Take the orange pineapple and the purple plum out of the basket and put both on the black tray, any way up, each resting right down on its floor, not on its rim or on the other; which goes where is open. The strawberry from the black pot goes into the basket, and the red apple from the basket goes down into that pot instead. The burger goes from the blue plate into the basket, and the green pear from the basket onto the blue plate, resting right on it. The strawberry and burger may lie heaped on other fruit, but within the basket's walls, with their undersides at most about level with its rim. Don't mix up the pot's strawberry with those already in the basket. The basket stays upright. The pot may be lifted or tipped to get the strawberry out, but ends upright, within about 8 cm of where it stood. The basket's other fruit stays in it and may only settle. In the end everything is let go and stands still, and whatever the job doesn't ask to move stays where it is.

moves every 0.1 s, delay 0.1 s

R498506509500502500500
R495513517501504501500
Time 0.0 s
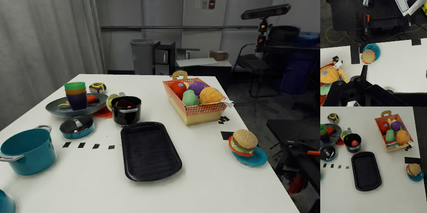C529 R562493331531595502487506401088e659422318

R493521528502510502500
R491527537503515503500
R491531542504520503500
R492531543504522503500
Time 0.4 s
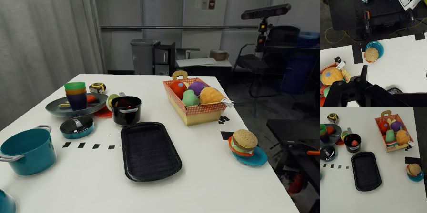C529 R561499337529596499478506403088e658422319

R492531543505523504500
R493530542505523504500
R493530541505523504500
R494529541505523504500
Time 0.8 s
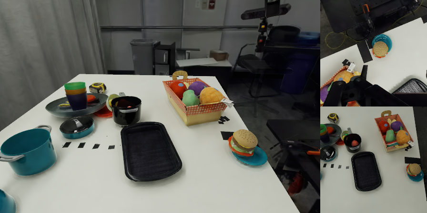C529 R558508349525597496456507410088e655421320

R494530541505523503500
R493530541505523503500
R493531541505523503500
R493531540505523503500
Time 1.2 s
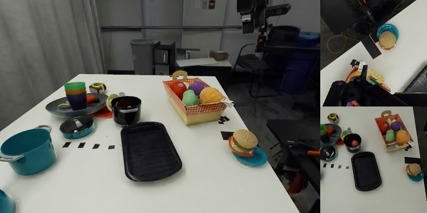C529 R557517360520598494437508423088e652421321

R493531540505523504500
R493531540505523504500
R494531539505524504500
R494531539504524504500
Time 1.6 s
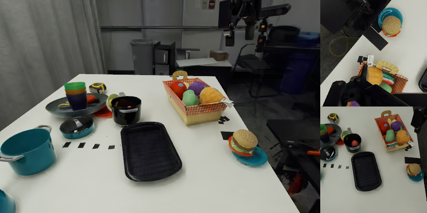C529 R555526371514599494421508440088e647421324

R493532538504524504500
R493532538504524504500
R492533537503524504500
R492534536503524504500
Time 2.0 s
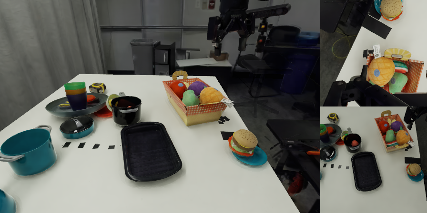C529 R553535382509599496409507460088e641422327

R491534535502524505500
R491534533502524505500
R493525523501518504500
R493523521501516503500
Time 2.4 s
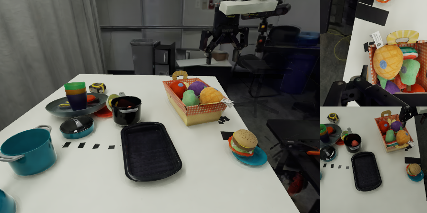C529 R552545393505600498402505481088e635423331

R492520519501515504500
R492518519501515504500
R493514516501512503500
R495514513500509503500
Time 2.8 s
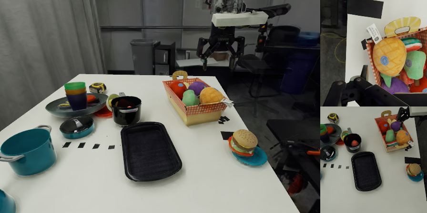C529 R551552397503600499400503494088e630425334

R495513510500507502500
R495512509500506502500
R496511508500506502500
R496510508500506502500
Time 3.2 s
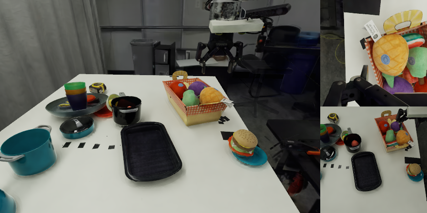C529 R551555400502600500400502499088e627426335

R497510507500505502500
R497510507500505502500
R497508506500505502500
R497506505500504502500
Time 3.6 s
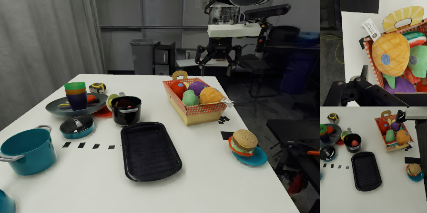C529 R551558401502600500400502501088e626427336

R497503505500504502500
R497501504500503502500
R497500504500503502500
R498500503499503502500
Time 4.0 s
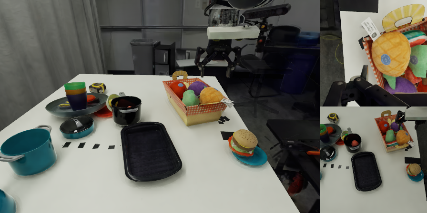C529 R551559401502600500400502502088e625427337

R498501503499503502500
R499501502
R499501502
hold
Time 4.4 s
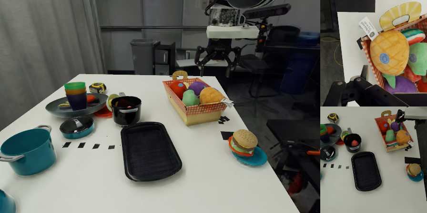C529 R551559402500600500400500505088e625427337

hold
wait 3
R497509502500496500500
R495518503500494500500
R495529503500491499500
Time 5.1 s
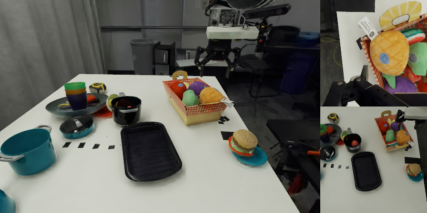C529 R550560402499600500400499504088e624428338

R496534503500490499500
R496528502500491499500
R496524502500494500500
R496518502500496500500
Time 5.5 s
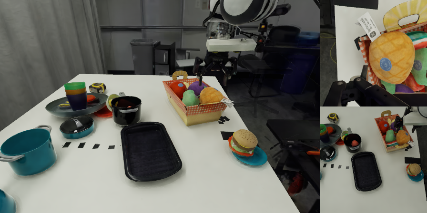C529 R550569402500600500400500496088e619430340

R497513501
R498511500
R498509500
R498509500
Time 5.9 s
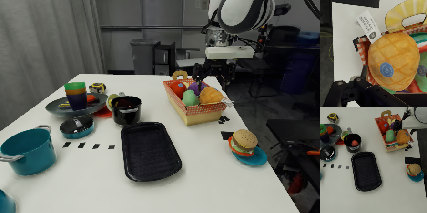C529 R550574403500600500400500495088e615432342

R498507500
R499507499
R501507498
R501506497
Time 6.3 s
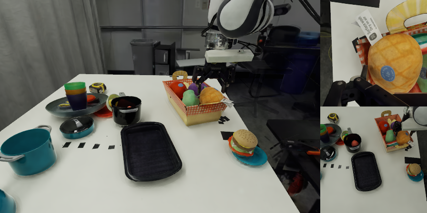C529 R550576403500600500400500495088e614433342

R501505497
R501503497
R501501497
R501500497
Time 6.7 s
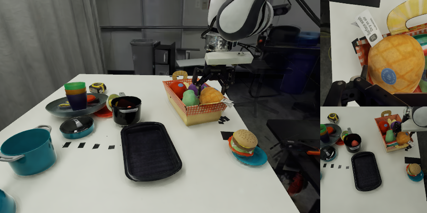C529 R550578403501600500400501495088e613434343

R501499497
R501499497
R501499497
R502499498
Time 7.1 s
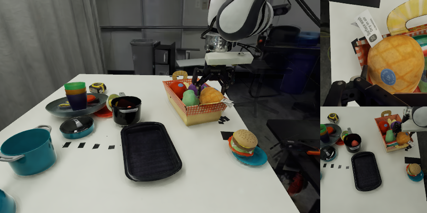C529 R550578402500600500400500494088e613434343

R502499498
R502499498
R501499498
R501498499
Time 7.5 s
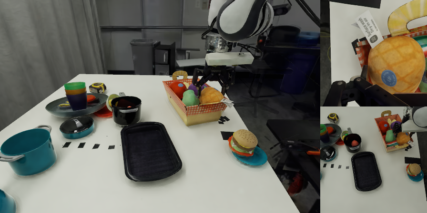C529 R550578402500600500400500493088e613434343

R501498499
R501498499
R501498499500501500460
R500497499500500500460
R500497500500500500460
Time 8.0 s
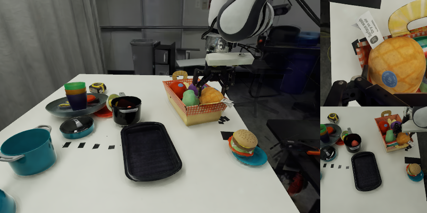C529 R550578402500600500400500493079e613434343

R501498499500500500460
R501499499500500500460
R501499499500500500460
hold
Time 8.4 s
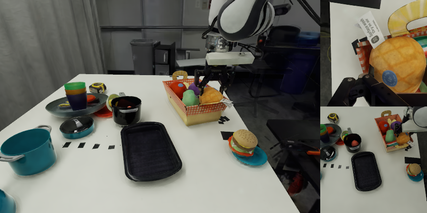C529 R550578402500600500400500493071e614433343

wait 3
R502494499
R504487497
R505477496
R506469496
R503463499
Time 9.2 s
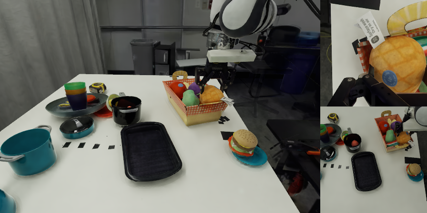C529 R550575401499600500400499494071e616432342

R500461503
R501472505
R501484505501500497490
R501495505501501496490
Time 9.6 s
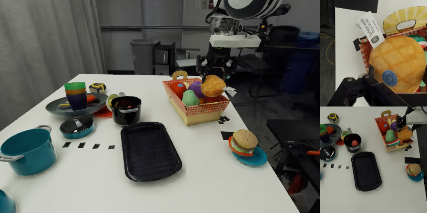C529 R550564401497600499400497493071e622428339

R501501505501500496490
R501502505502500496490
R501502506502500496490
R499501505501501497490
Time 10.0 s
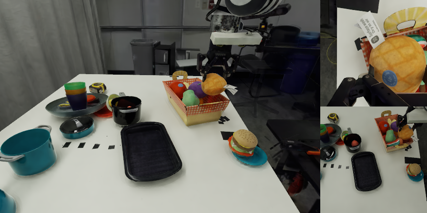C529 R551563401498600499400498493071e623428338

R498501504
R497501504
R497502504
R497503503
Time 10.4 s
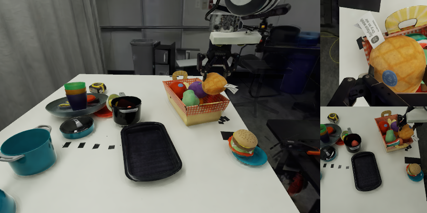C529 R551563401499600500400499494071e623428338

R498503502
R499503501
hold
hold
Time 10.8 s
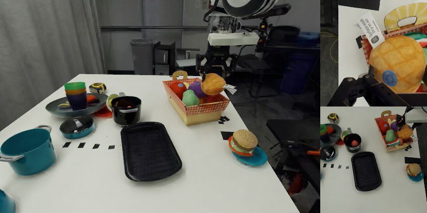C529 R550564402500600500400500494071e622428339

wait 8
R500488494
R500478489
R491472480500501500490
R483469473500502500490
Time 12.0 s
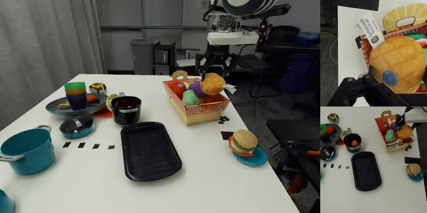C529 R550562401500600500400500494070e622428338

R475474467
R470481464500502500490
R469491463
R470497463500502499490
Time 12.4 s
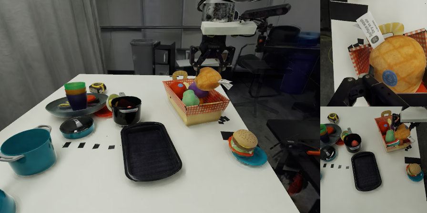C529 R541555392499600500400499497070e625427334

R470501464500502499490
R470505465500503499490
R469509467500503498490
R468512468500502498490
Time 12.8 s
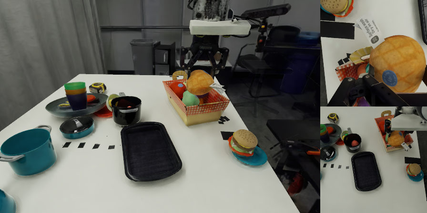C529 R532554380498600500400498499070e623427332

R467515469500502498490
R467517469
R467519469500502498490
R466520469501503499490
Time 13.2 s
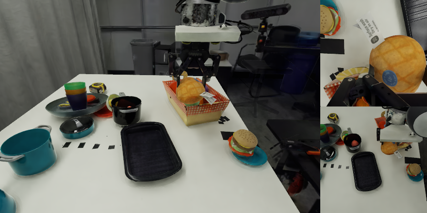C529 R524557369499600499400499502070e618429331

R465521469501503499490
R465522469
R464524470501502500490
R464526471501502500490
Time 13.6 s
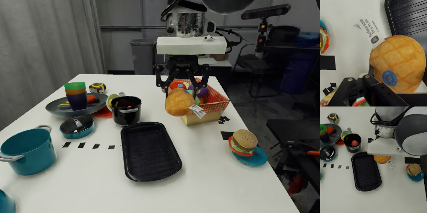C529 R515561359500600499400500505070e611432329

R464528472501503500490
R464529472
R464532472500502501490
R465534473500502501490
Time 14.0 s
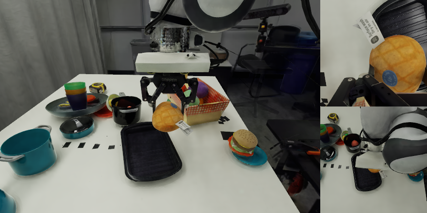C529 R506568349501600500400501508070e603436328

R468536477
R472536481500502501490
R476533486
R482530491
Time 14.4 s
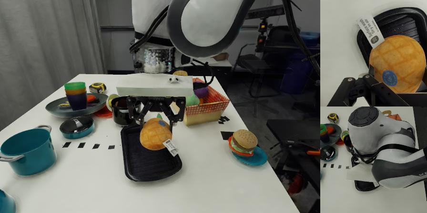C529 R499576342501600500400501509070e595443326

R486526495
R490522497
R491518498
R493515498
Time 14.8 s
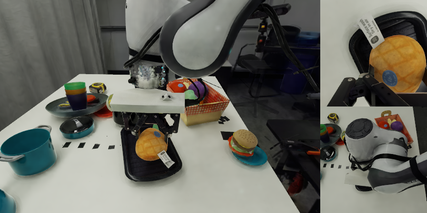C529 R497583340501600500400501510070e591447326

R494514498
R496514497
R497514497
R498514497
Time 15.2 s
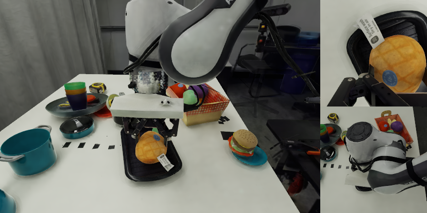C529 R496586340501600500400501510070e589448326

R498511497
R498509497
R498507497
R497506497
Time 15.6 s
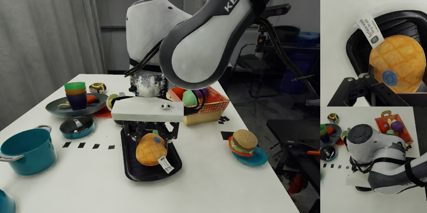C529 R497587340501600500400501510070e588449326

R497506497
R498505497
R499504498
R499502499
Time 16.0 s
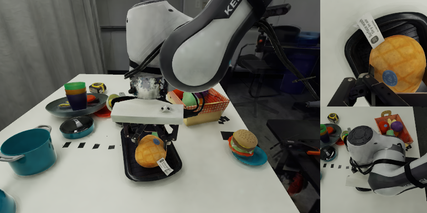C529 R496589339500600500400500510070e588450326

hold
hold
hold
hold
hold
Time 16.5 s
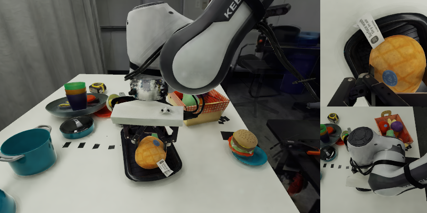C529 R496589339500600500400500510070e588450326

hold
hold
hold
R501500500500500499519
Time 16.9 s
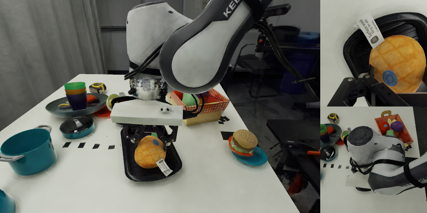C529 R496589340499600500401500510070e588450326

R501500500500500499519
R501500500500500499519
R501500500500500499512
hold
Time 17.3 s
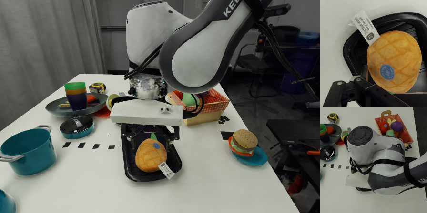C529 R496589339499600500401499510088e588450326

hold
hold
hold
hold
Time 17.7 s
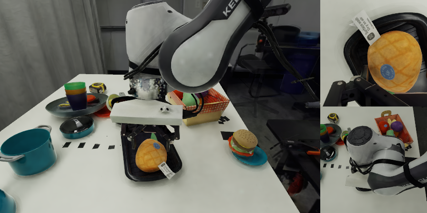C529 R496589339500600500401500510088e588450326

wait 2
R504489500
R507478499
R511471509500498500500
R515464519501495500500
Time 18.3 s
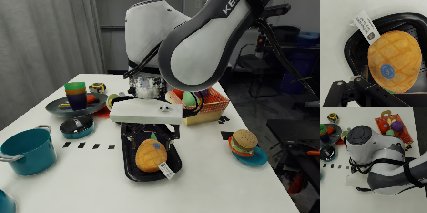C529 R496588339501600500401501510088e588449327

R521466531501488500492
R527472539501482499492
R532478543502478498493
R535483543502477498500
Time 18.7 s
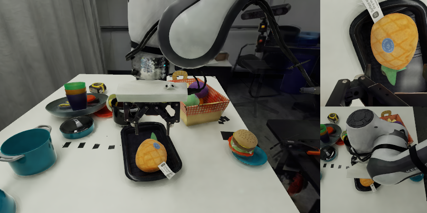C529 R498580348501600500400501500080e592446329

R535485542503476498500
R536485540503475498500
R536485540503474498500
R536484539503474498500
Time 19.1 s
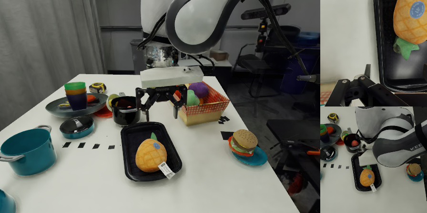C529 R504577361502600501402503479080e596443333

R536484539503474498500
R536485539503474498500
R536486538503474498500
R536486538503475498500
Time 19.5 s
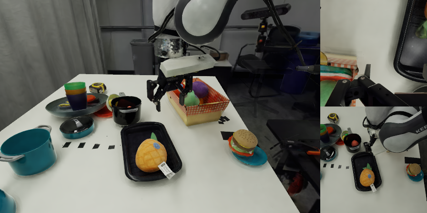C529 R511574375503600503410504456080e600441337

R536486537503475498500
R535486537503474498500
R535487537503474498500
R534487537503474498500
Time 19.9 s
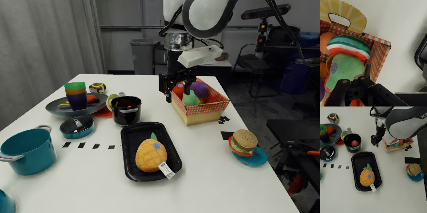C529 R518572387504600505423507437080e603439341

R534487537503474498500
R533488537503474498500
R533488536503474499500
R533488536503474499500
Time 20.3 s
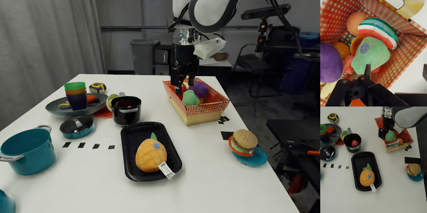C529 R526570400505600507440509421080e606438345

R532488536504474499500
R531488536504474499500
R523491523503481500500
R521491520503482500500
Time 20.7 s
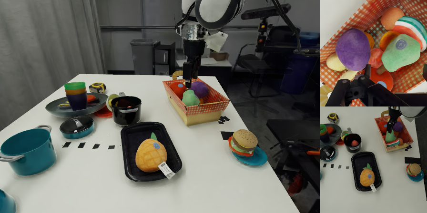C529 R533568413505599509459510409080e609438348

R518492518503483500500
R518491518503483500500
R515492513503487500500
R514492512503490500500
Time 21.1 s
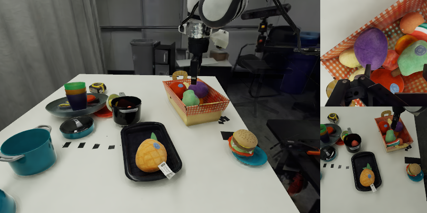C529 R538568420504599510472511405080e611437350

R511492510503492501500
R510492510503492501500
R510492509503493501500
R510492509503494501500
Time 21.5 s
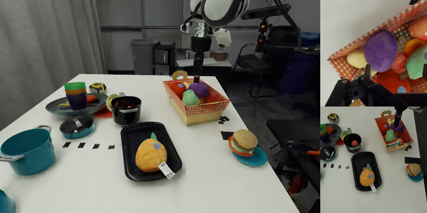C529 R540567423504599511477511403080e612437351

R509492508503494501500
R508492508503494500500
R508492507503494500500
R506492505503495500500
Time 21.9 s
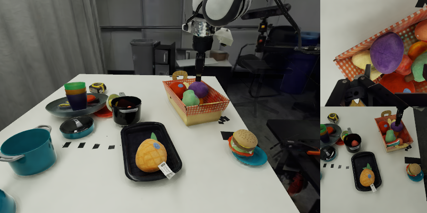C529 R542567426503599511479511403080e613437352

R505493504503495500500
R504493503503496500500
R504493502503496501500
R504493502503496501500
R504493502503496501500
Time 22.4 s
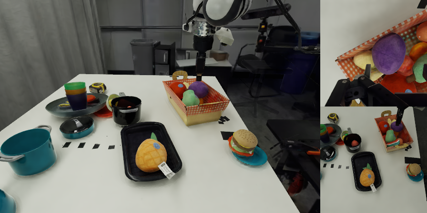C529 R542567427503599511480512403080e613437352

R504494500502497500500
R504496498
R504498496
R503500496
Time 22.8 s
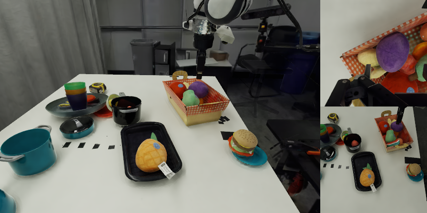C529 R542565428503599514483514402080e614437352

R502501497
hold
hold
hold
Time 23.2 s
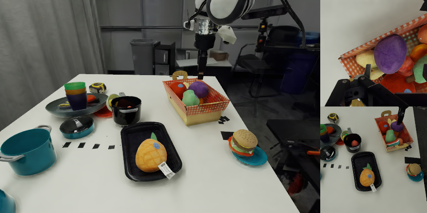C529 R543565426503599514483514402080e615436351

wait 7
R497509505499501500500
R495518509
R494530511497502501500
R492542512496503501500
R491546511496503501500
